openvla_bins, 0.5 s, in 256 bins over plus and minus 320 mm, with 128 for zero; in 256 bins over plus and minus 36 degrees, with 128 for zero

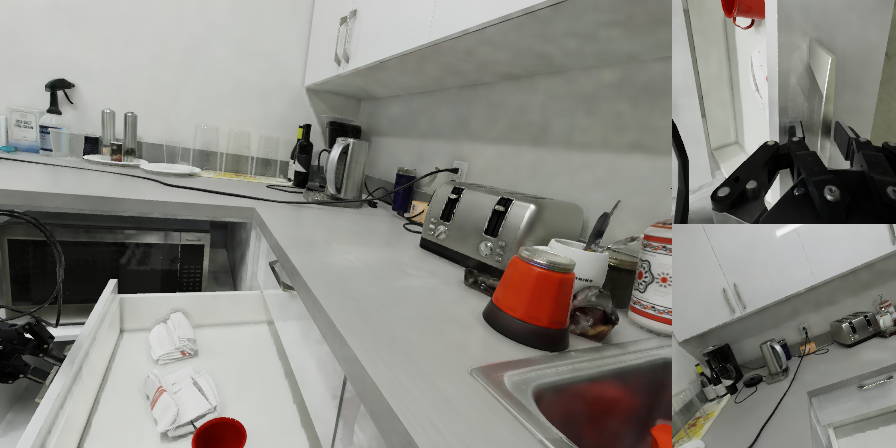R -534 273 625, 64 64 44, -69 73 -6, 36. Camera 222, 16 -96 -23

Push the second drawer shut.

165 130 144 128 128 128 104
